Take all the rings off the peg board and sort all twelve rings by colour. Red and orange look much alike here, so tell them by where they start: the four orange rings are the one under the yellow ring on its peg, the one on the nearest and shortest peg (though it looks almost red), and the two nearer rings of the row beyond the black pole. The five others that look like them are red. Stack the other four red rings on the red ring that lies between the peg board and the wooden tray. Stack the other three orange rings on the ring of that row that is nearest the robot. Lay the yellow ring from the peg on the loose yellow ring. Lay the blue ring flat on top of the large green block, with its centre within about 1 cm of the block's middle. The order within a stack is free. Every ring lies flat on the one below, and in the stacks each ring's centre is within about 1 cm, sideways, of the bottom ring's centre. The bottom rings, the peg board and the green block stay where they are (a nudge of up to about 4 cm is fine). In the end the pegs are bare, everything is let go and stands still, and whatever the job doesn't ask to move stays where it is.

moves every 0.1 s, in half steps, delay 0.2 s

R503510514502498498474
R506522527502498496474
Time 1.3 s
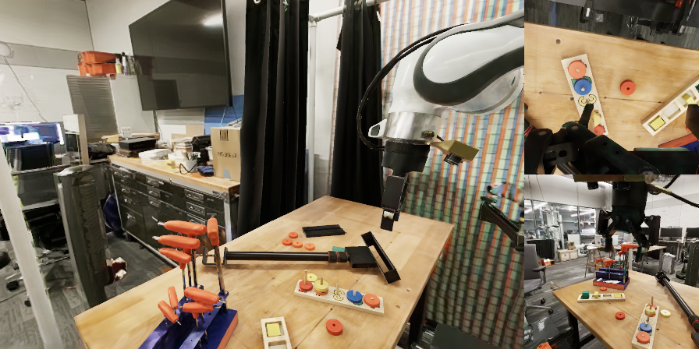C514 R562561366485598490445484418080e640481274

R510568549507494492477
R515612567509490489486
R519654572509488485495
R519676570509488483500
R519682564509486483500
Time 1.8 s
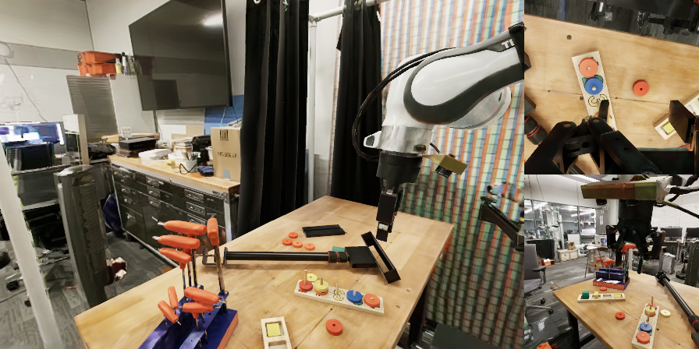C514 R562570372488599494445488417055e636478279

R520680558509486483500
R517644545507488484500
R515610537505490488500
R510562527503492492500
R506528521502494496500
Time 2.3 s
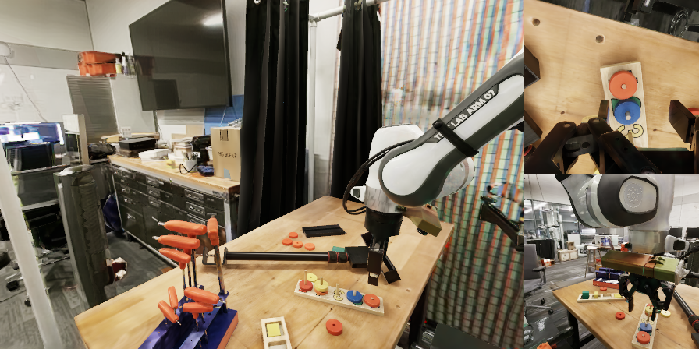C514 R564601381497600499450498414055e619468299

R505506518
R503494518
R501492516
R501494512
R502498506
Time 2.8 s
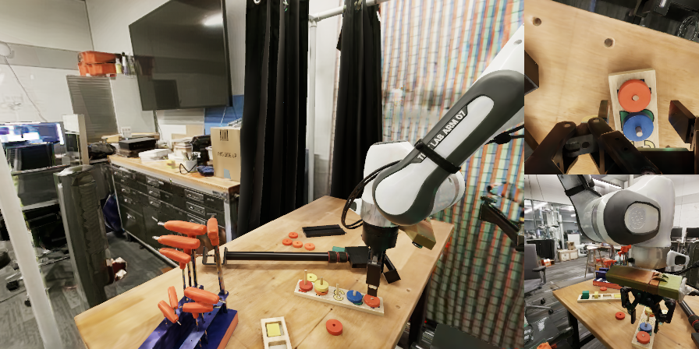C514 R565607383500600500451500413055e612466306

hold
hold
hold
hold
R500518498
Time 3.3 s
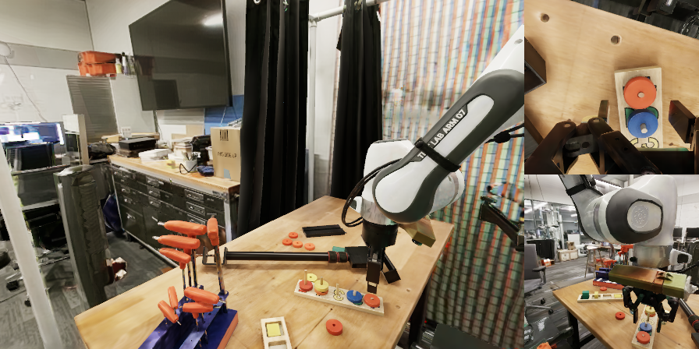C514 R565606384500600500452500412055e612466307

R498536494
R501554492
R501568490
R501560490
R501548492
R498530494
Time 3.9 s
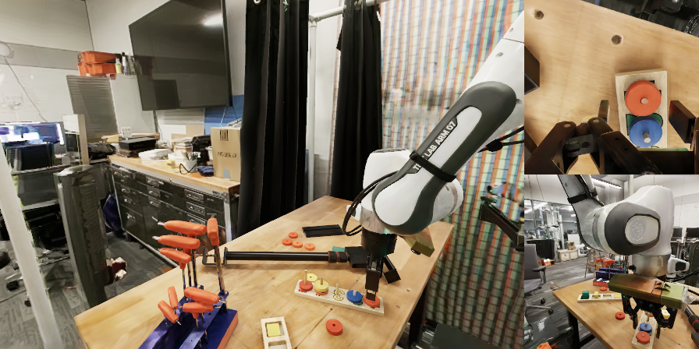C514 R565612384500600501453501412055e609466311

R498516494
R498508496
R496502496
R496502496
R496502496
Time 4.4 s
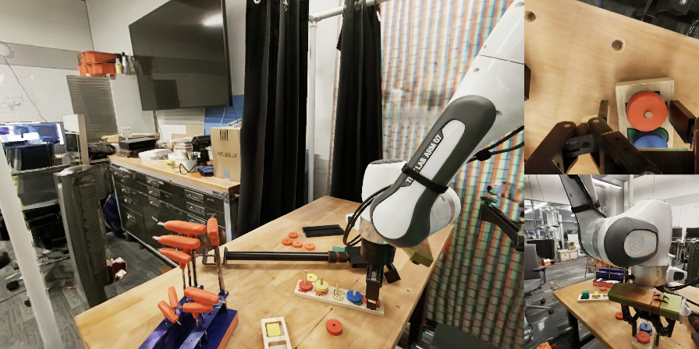C514 R566617383501600501454502411055e604467316

R496502496
R498502496
R498502496500500500460
R500502498500500500460
R500502498500500500460
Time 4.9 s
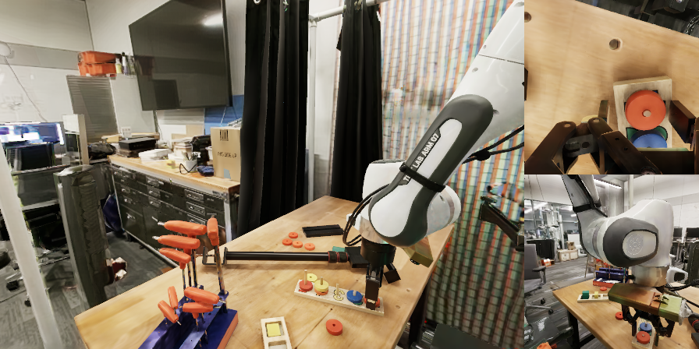C514 R565617383500600500452500412052e604467316

R502504496500500500460
R504506496498500498464
R504506496498500498464
R504506496498500498464
R504506496
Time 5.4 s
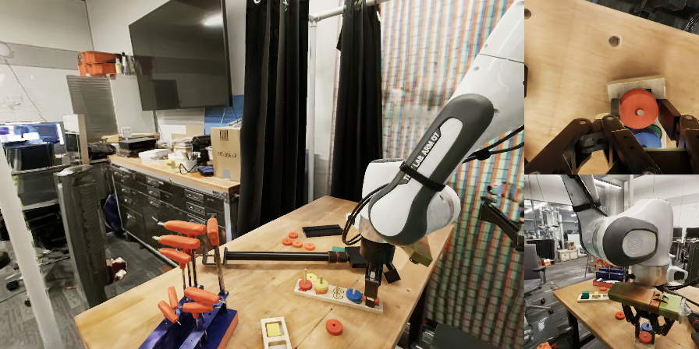C514 R565617383499600501452500412036e605466315

R504506496
R504506496
R504506496
R507494492
R511482491
R511448489
R513414487
R496396532
R478388579
R465408622
R459436645
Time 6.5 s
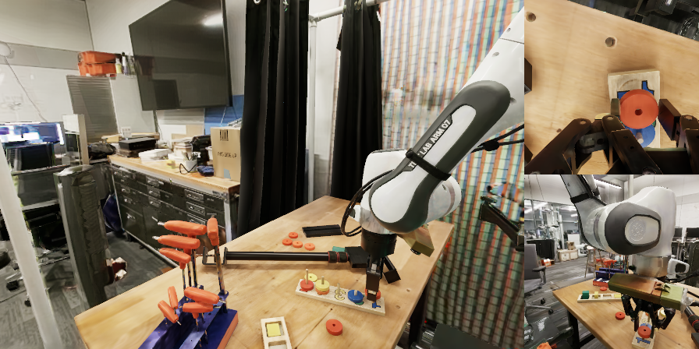C514 R564610384499600499453498412036e608466311

R452466659
R445488664496500496490
R441504670496500494490
R439510672494498494490
R437514674494498494490
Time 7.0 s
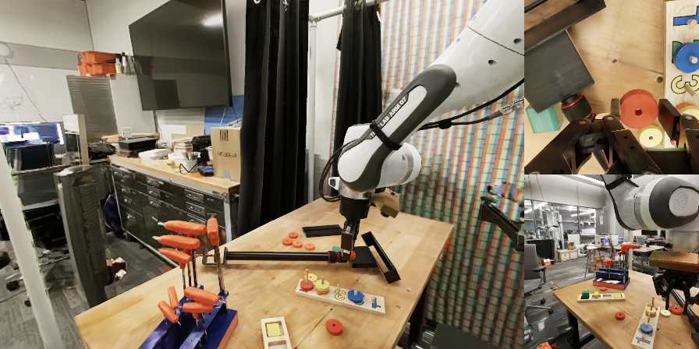C514 R556599408497600502452500412036e601468319

R434516678494498494490
R437526674496500494490
R439534670496500496490
R450536635
R458532601
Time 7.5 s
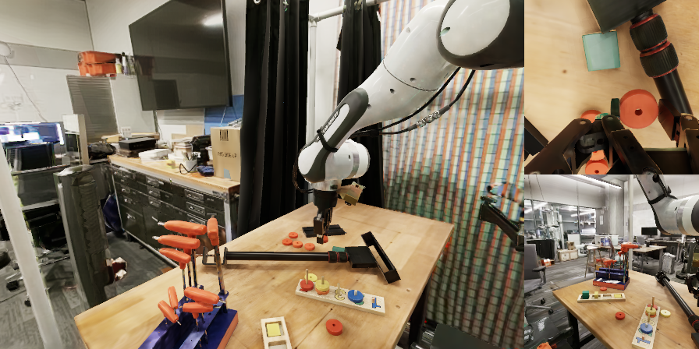C514 R545604437499600502452501412036e581477339

R471516562
R479496537
R487480519
R489472511
R491472507
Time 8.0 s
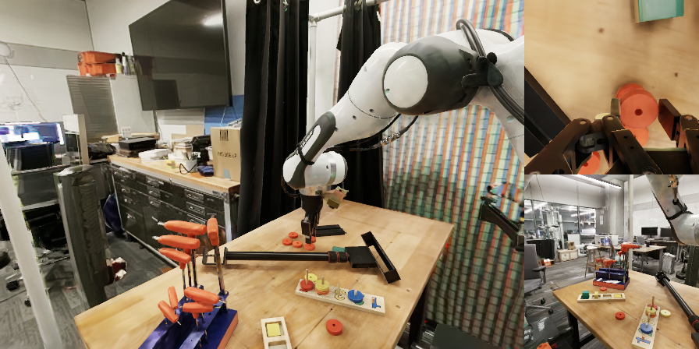C514 R540612452501600501452502412036e572488352

R494474506
R494478504
R496484500
R498490498
R500494496
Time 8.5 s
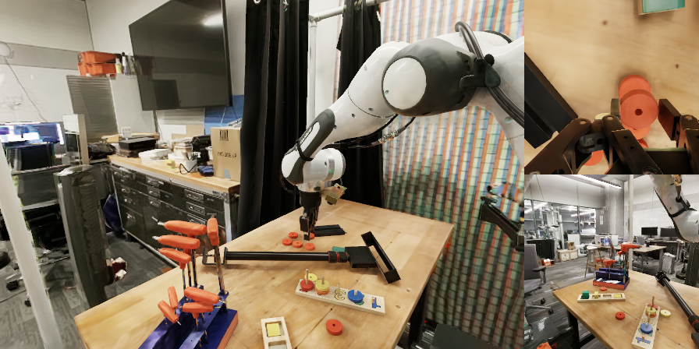C514 R539610453500600500452500412036e572489352

R500498494
R502498494
R502498496
R502498496
R502500496
R502500496
R504502496
R504502496
R502500496
hold
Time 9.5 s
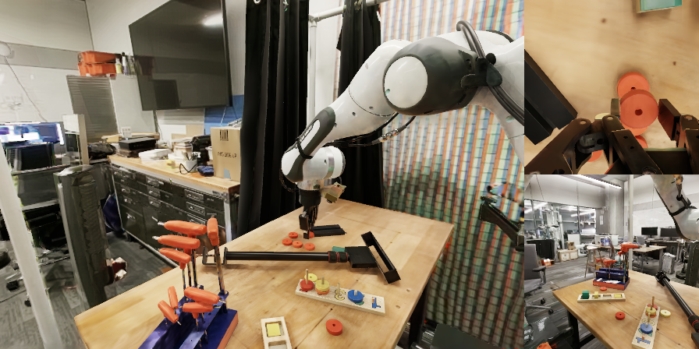C514 R539609453500600500452499412036e573488352

hold
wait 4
R500516502
R502532504
R502546504
R501558508
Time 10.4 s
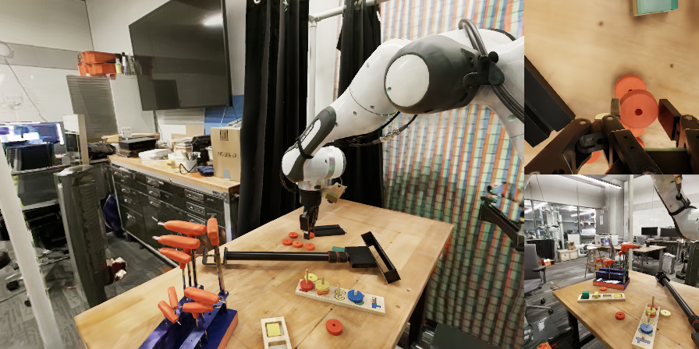C514 R539609452500600499452499412036e573488352

R499556512
R499548514
R497532516
R495520516
R495514516
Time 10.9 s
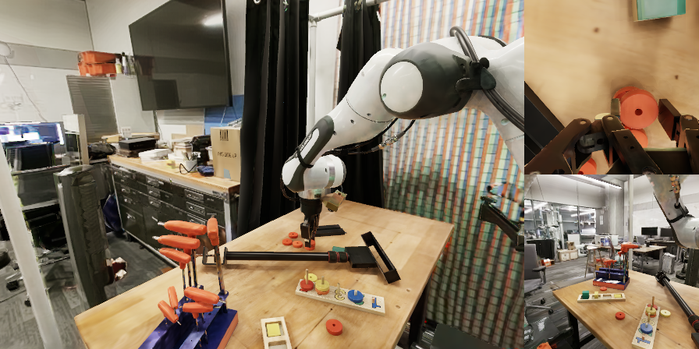C514 R540616451501600499452499412036e572490354

R495512516
R495512516
R495512514
R495510512
R495506510
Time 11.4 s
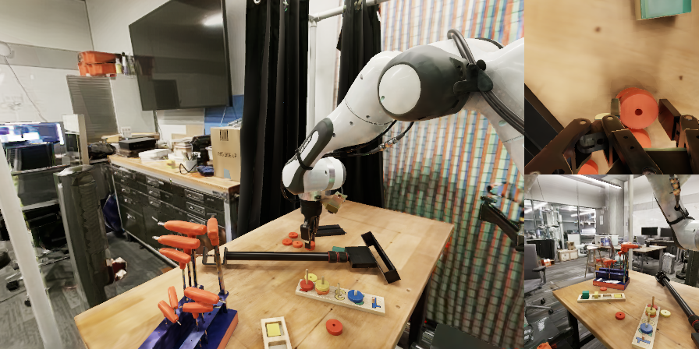C514 R540617452500600500452500412036e571491354

R495506508500498500519
R498506506500498498519
R500506502500500498519
R500504500500500498512
hold
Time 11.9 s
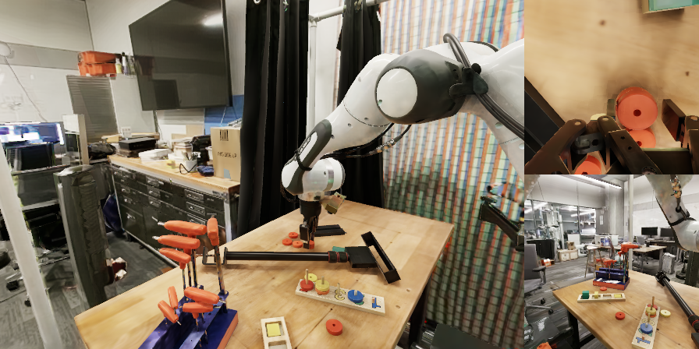C514 R539618453500600500452500412046e571492355

R500492500
R500490500
R500490498
R502492496
R502494494
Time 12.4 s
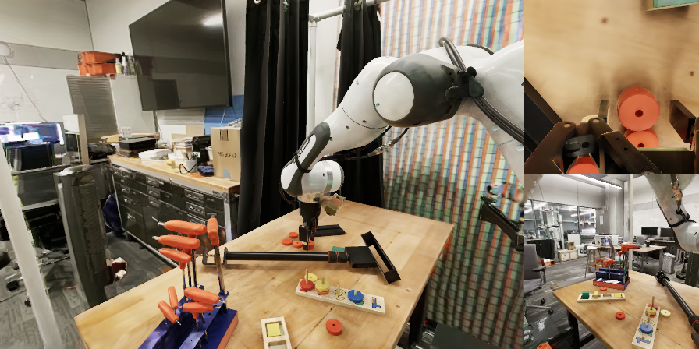C514 R539619453500600500452500412055e570493356

R502494494
R502494494
R502484494
R503476492
R498452496
R494432498
R473444510
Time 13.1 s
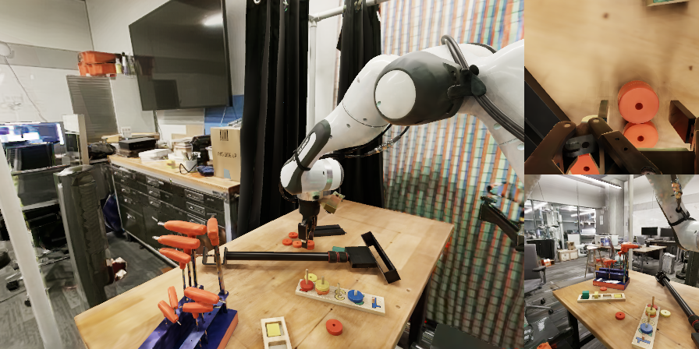C514 R538617454499600501453501412055e570492355

R452462524
R456492527
R466518524496502494500
R483530519496502494500
R495530516496502494500
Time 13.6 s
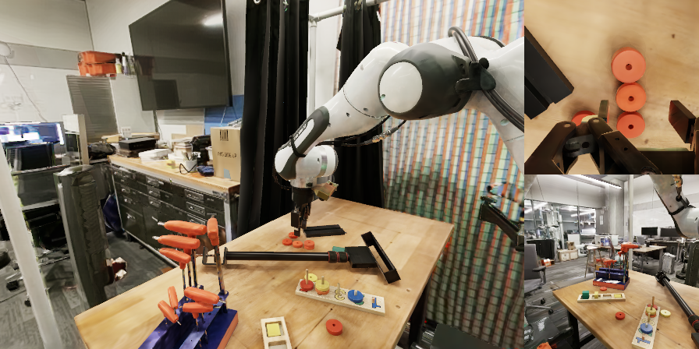C514 R531607456497600501453500412055e571490353

R499522512496502494500
R501514510
R501510508
R502510506
R504510506
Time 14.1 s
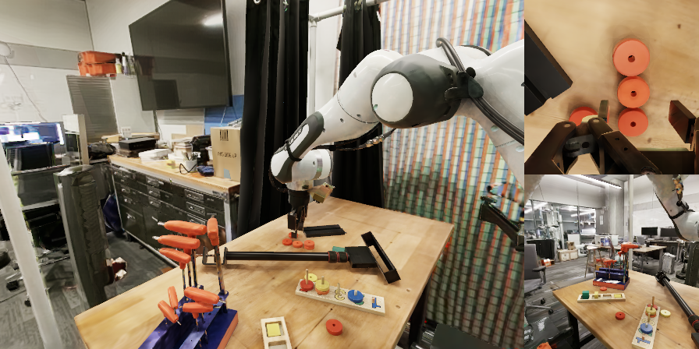C514 R529609457499600501453500412055e569493355

R504508506
R502506504
hold
hold
R498496498
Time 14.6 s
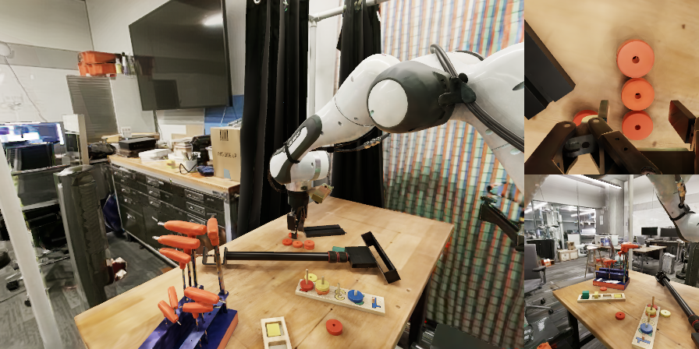C514 R530611458501600500452500412055e568495356

R500496498
R500498496
R500498496
R500498496
R502498496
R502498496
R502498496
R502498496
R502498496
R502498496
R502498496
R500498496
R500498496
R502514496
R502530496
R502546498
R500558504
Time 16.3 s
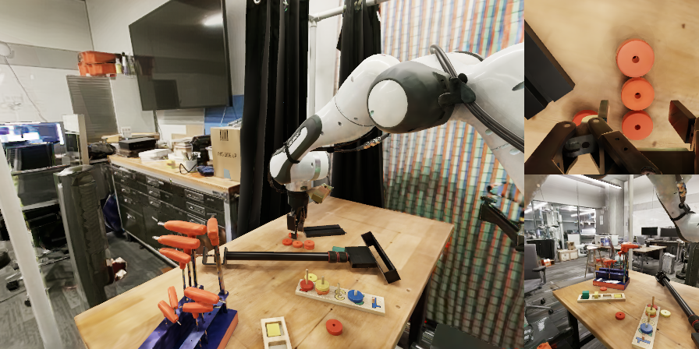C514 R530612458501600499452499412055e568495357

R497556512
R495550516
R493536517506500502500
R493524519506500502500
R493516517506500504500
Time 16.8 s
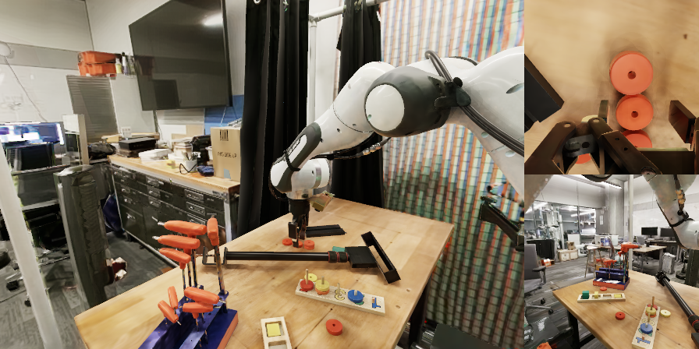C514 R531618456502600498452499412055e568497358

R493514517
R493514517
R493514516
R493514512
R493512508
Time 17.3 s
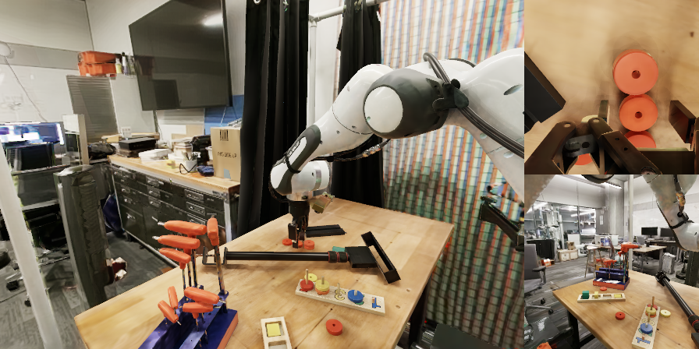C514 R531619457501600500452500412055e567497358

R494506506500498502460
R496502504500498502460
R498500504500498500460
R500504502498498500460
R502500500498498500464
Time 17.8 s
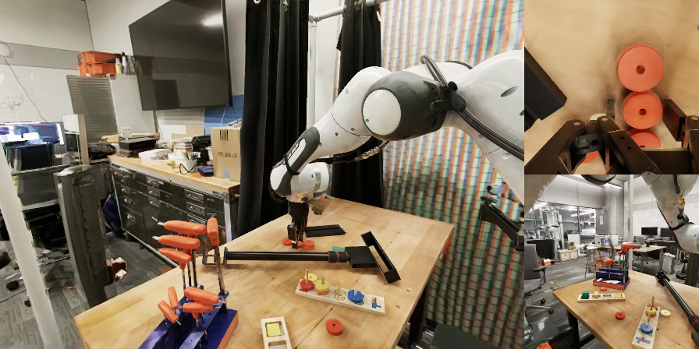C514 R530620458500600501452500412036e567498359

R502500500498498500464
R502500500498498500464
hold
hold
hold
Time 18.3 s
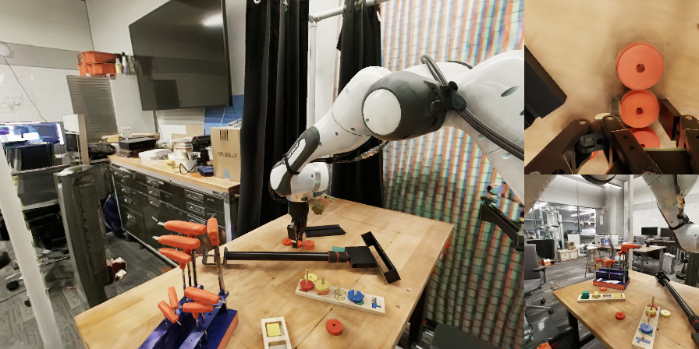C514 R530620458500600501452500412036e567498359

hold
R502494498
R502488498
R500468498
R498448498
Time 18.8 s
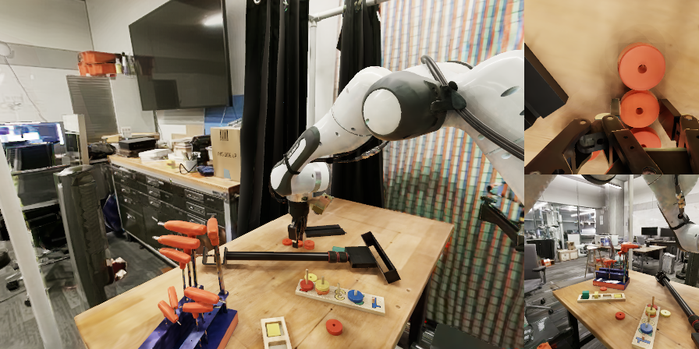C514 R530620458500600501452500412036e567498359

R502430494498508498490
R511418489498518498490
R530420480498538498490
R544428471500556496490
R555452460498566496490
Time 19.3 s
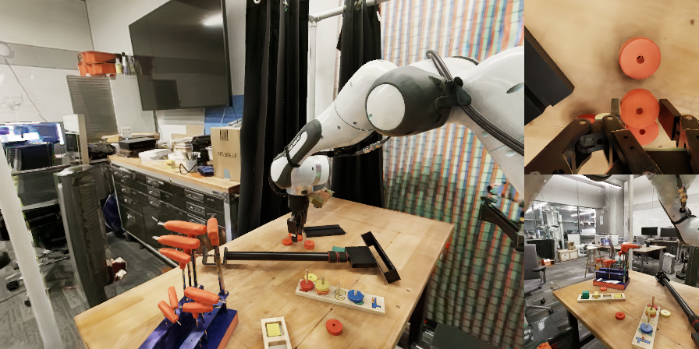C514 R530613459498600500449499414036e568496358

R560474450498572496490
R548492451498560498490
R533500458500548498490
R516496471502532500490
R506492478502520500490
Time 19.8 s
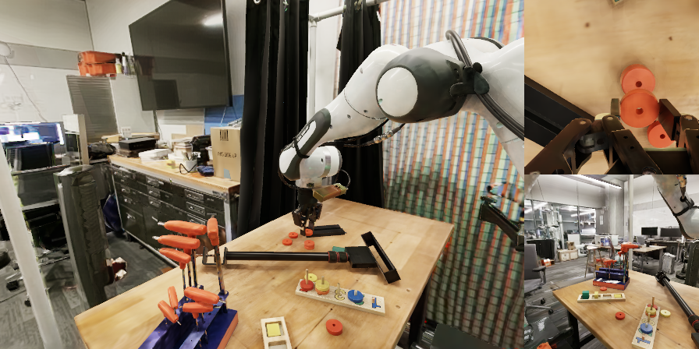C514 R539608456500600499423499437036e571491354

R503486482502512500490
R503484486504510500490
R503484486504508500490
R503484486504508500490
R501486486502506500490
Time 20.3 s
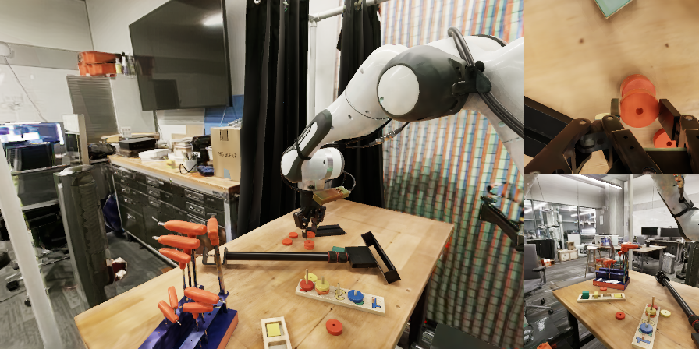C514 R540609455500600499417499444036e571490353

R501488488
R500494494
hold
R502502502
R502504504
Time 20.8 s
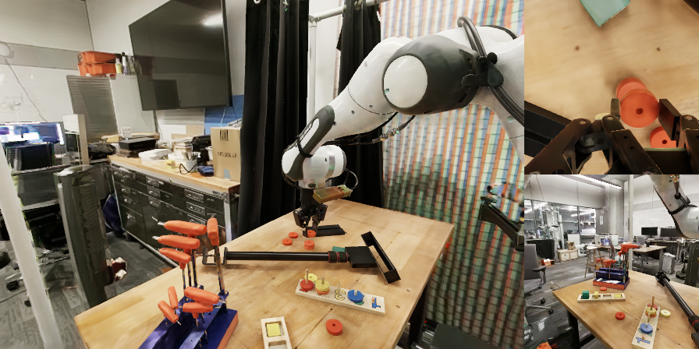C514 R540607453499600500416499446036e571488351

R500504504
R500502504
R500502504
R500502504
R500502504
R500502504
R500502504
R500502504
R500502504
R500502504
R500502504
R500502506
R500502506
R500500504
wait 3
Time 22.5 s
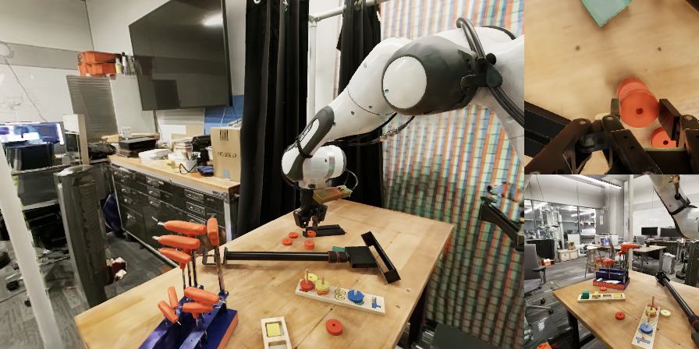C514 R540608453500600500416500446036e571488351

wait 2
R498512502500508498490
R496524506500516498490
R493538508500518500490
R491546507500516500490
R490540505500512500490
R488530505500510502490
R486516503500508504490
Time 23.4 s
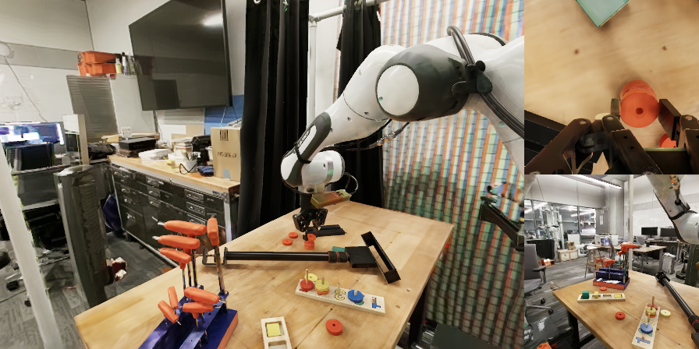C514 R540612454502600500413501451036e570490352

R486506503502506506490
R488504499500506506490
R488504499500506506490
R488504497500506506490
R488504497500506506490
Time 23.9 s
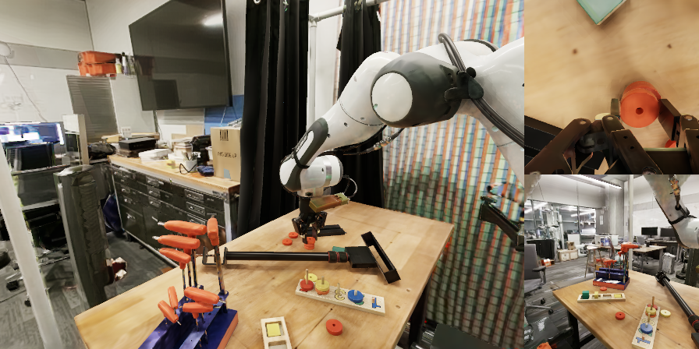C514 R540615455503600500412502452036e568492354

R490504497500504504490
R492504497
R496504498500502502519
R498504498500500502519
R500504498500500500519
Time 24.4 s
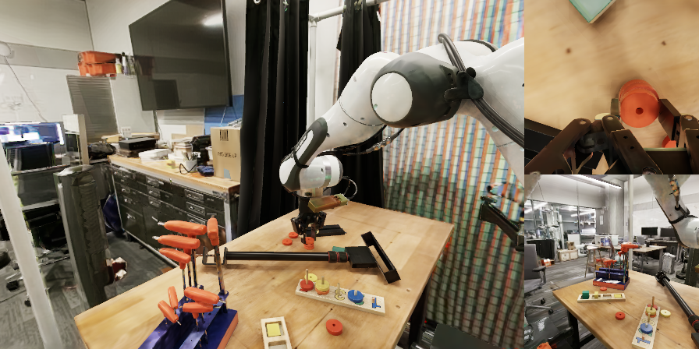C514 R539615455500600500411500454036e568492354

R500502498500500500512
hold
R502494500
R502494500
R502494500
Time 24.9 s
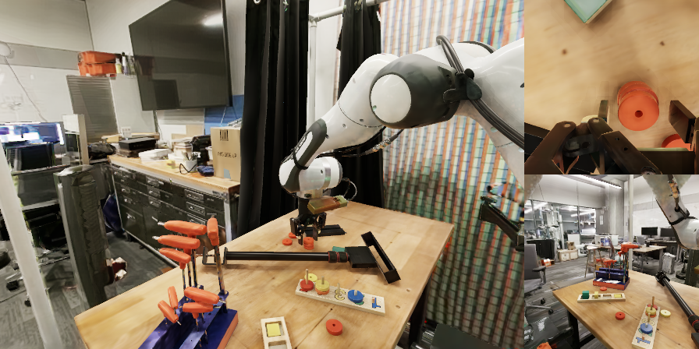C514 R539616454500600500411500454055e568492354

R502494500
R502494498
R500494498
R500494498
R500482498
R500470498
R497438508500504500500
R493410516498510498500
R478422550496522496500
R464446581496530496500
R456500601496536494500
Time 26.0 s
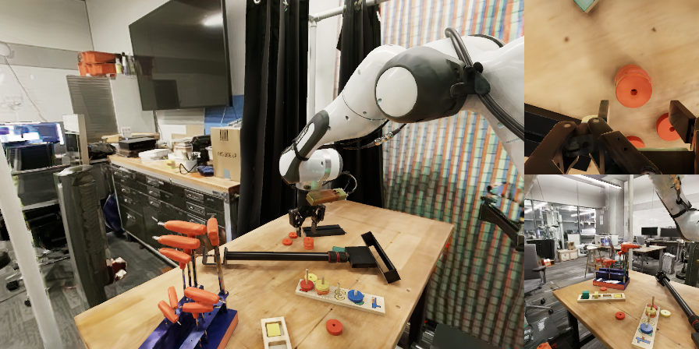C514 R537607457497600501409498458055e569491353

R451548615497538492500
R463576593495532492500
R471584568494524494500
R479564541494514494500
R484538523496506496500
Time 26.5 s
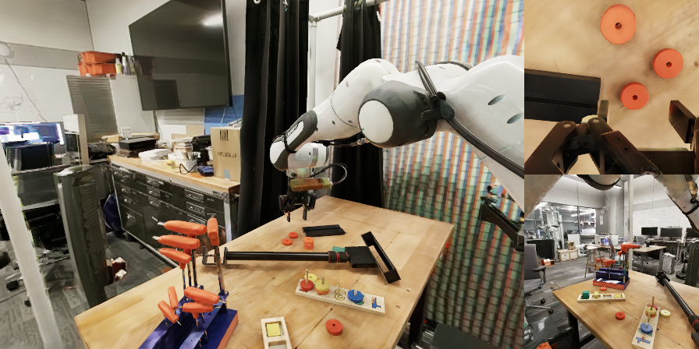C514 R530606473498600502402499480055e566501361

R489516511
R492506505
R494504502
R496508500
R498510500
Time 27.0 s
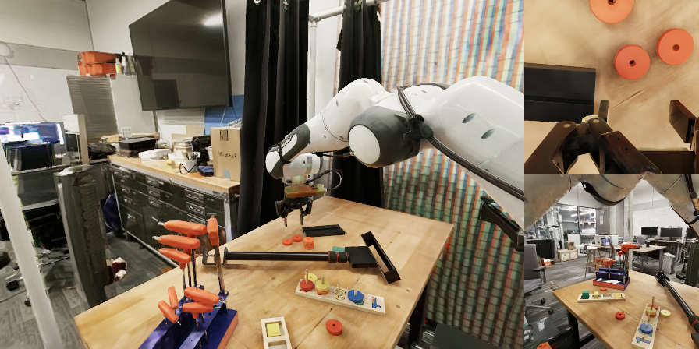C514 R529609476500600502402500482055e564508365

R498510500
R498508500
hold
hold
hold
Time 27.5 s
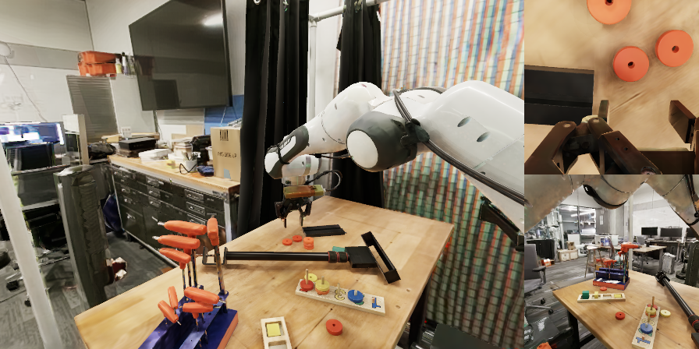C514 R528611476500600500402500482055e563510366

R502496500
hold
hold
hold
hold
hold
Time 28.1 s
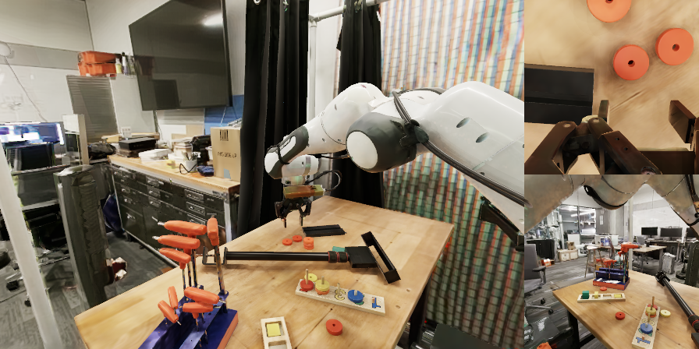C514 R528611476500600500402500482055e563510366

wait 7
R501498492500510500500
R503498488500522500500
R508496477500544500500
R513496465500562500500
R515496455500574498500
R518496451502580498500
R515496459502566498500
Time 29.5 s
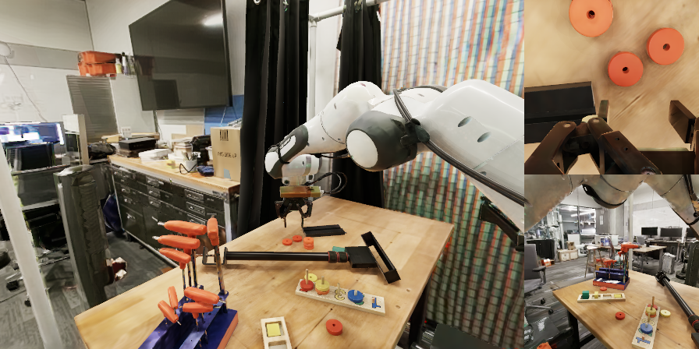C514 R529611474500600499400500505055e563509365

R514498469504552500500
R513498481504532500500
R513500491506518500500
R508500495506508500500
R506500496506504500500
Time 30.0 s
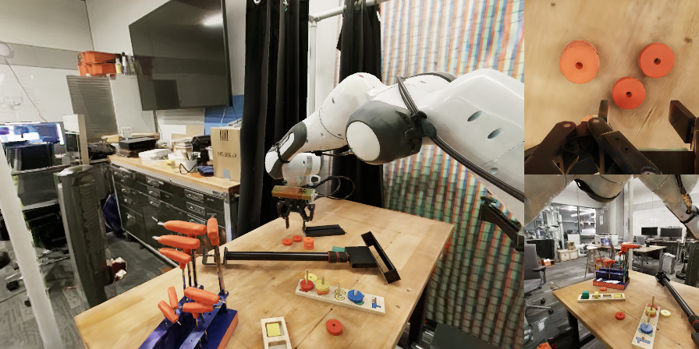C514 R530610468500600498408501539055e561505360

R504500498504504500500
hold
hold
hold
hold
